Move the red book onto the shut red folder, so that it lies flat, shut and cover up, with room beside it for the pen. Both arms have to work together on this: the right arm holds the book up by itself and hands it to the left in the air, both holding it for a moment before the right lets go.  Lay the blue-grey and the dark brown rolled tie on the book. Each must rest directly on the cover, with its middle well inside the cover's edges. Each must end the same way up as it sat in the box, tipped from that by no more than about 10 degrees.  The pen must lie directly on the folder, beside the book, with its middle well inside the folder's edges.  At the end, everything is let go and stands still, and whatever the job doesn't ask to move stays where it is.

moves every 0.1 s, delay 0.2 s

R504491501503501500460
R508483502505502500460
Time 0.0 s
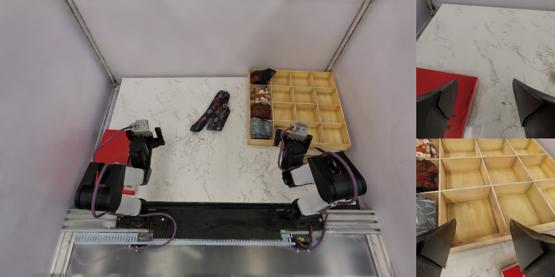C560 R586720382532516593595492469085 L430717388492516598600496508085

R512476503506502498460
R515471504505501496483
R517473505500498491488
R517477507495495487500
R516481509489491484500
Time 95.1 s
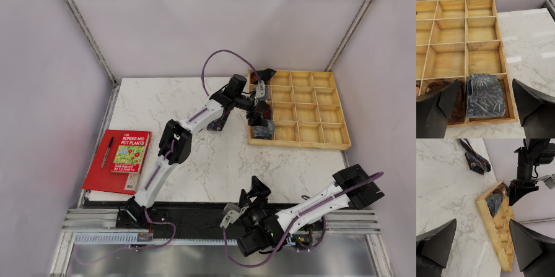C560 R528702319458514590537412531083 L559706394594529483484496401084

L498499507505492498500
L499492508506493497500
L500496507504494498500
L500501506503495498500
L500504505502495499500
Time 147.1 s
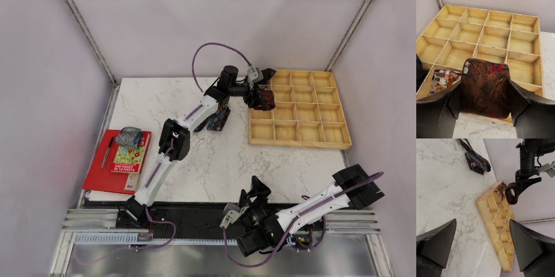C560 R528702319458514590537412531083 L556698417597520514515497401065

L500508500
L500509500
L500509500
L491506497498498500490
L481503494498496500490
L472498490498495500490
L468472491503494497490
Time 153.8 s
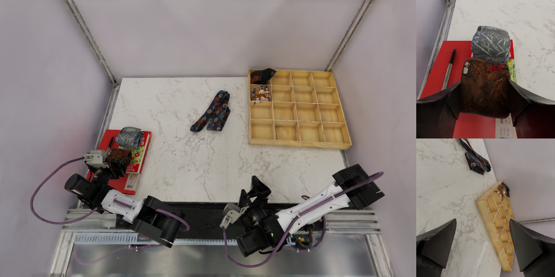C560 R528702319458514590537412531083 L401710353506519598600496494064

L506510501500501496490
L506509500499501496490
L507509500499501495490
L508510500499501494490
L508510500499501494490
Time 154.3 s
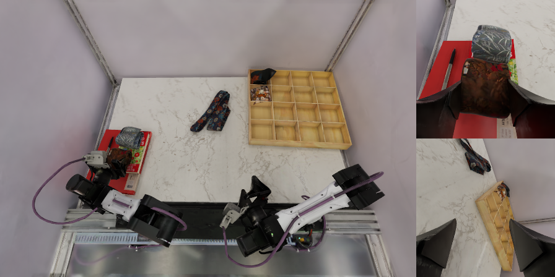C560 R528702319458514590537412531083 L401711353506518598600496494064

L507509500499501495490
L504505500499500497490
hold
hold
hold
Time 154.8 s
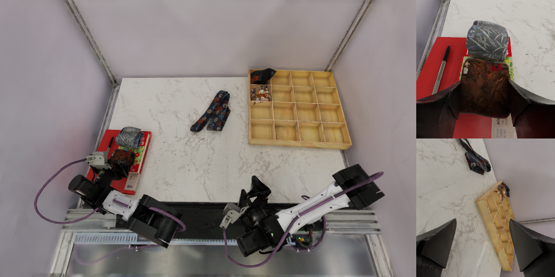C560 R528702319458514590537412531083 L403714353508519598599491493064

hold
hold
hold
hold
hold
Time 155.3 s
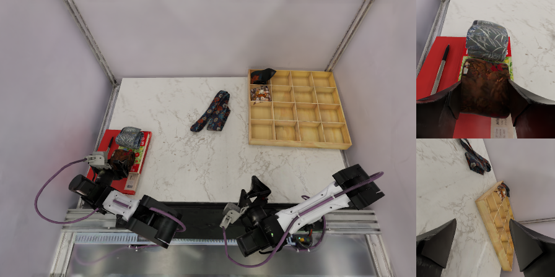C560 R528702319458514590537412531083 L403714353508519598599491494064

hold
L500495501
L500489503
L501490506
L501492508
L499495507
L495497505
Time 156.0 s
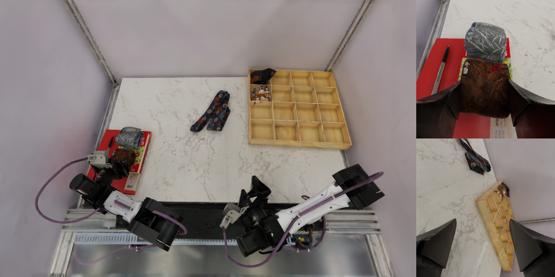C560 R528702319458514590537412531083 L405713354509519598599491492064

L494500503
L495504502
L497505501
L498503501
L498500501500500500521
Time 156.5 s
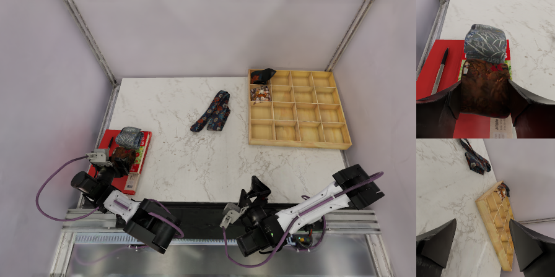C560 R528702319458514590537412531083 L404714355508519598599492493064

L498499501500500500521
L499500501500500499520
hold
hold
hold
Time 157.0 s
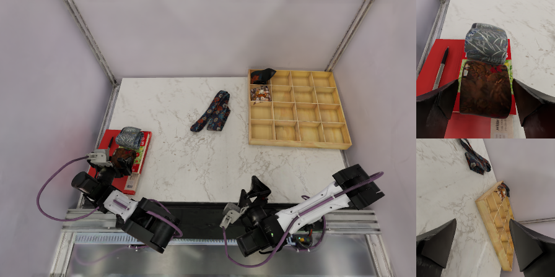C560 R528702319458514590537412531083 L404714355508519598599492494084

hold
L499490497
L499481493
L499470491
L500463491
L504461493
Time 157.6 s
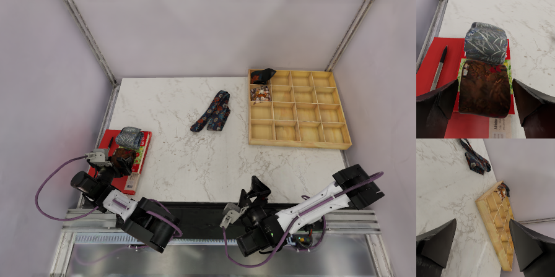C560 R528702319458514590537412531083 L403712355508520598599490494084

L508463495499503497500
L511464496499503496500
L512462497499502497500
L512473498499502497500
L510485498499502497500
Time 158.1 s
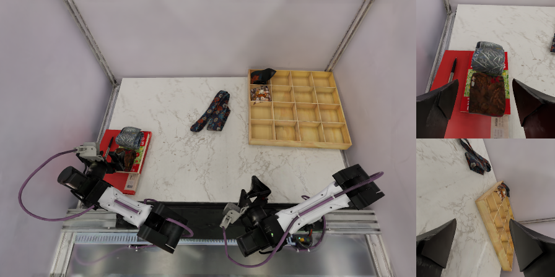C560 R528702319458514590537412531083 L402696354506519598600494495084

L508497498499501496500
L506500497499501497500
L505498498
L504498498
L503497499
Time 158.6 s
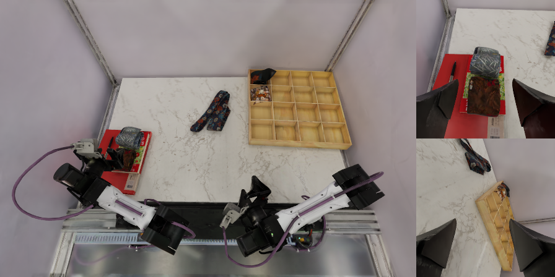C560 R528702319458514590537412531083 L404692354507519598600492494084

L502496499
L501495500
L501496500
L500498500
hold
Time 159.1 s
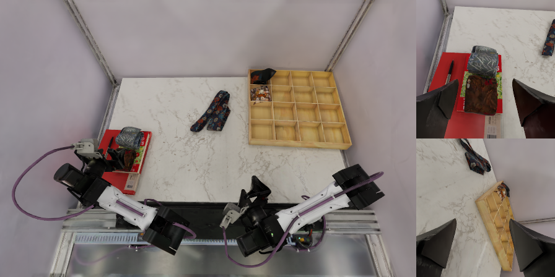C560 R528702319458514590537412531083 L405692353508520598599491494084

hold
hold
hold
hold
hold
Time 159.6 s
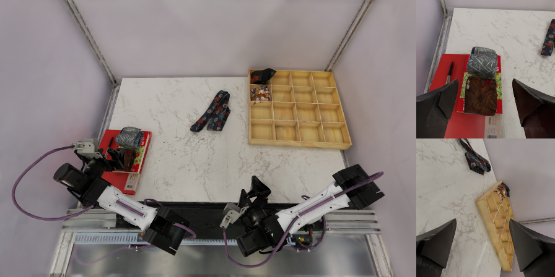C560 R528702319458514590537412531083 L405691353509519598599491493084

hold
hold
hold
hold
hold
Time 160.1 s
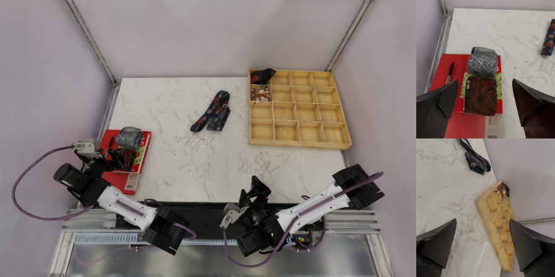C560 R528702319458514590537412531083 L405691353509519598599492493084

hold
hold
hold
hold
hold
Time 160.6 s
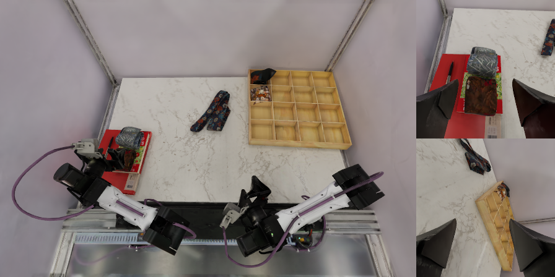C560 R528702319458514590537412531083 L405691353509519598599492493084

done
